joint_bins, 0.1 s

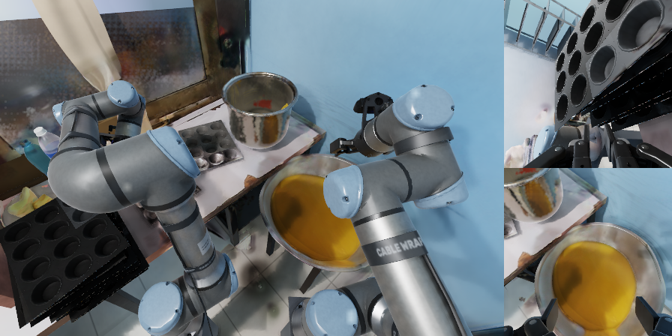R joints -73 -53 -113 -77 81 15, 372 -287 415, 49 -1 -87, -1 -100 1, 88. L joints -57 -108 -84 -134 122 268, 318 437 275, -87 5 -48, 47 33 -82, 20. Camera -106 -22 911, 64 3 -77, 4 -100 0

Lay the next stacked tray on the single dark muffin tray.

128 128 128 128 128 128 255 124 131 119 127 141 139 59
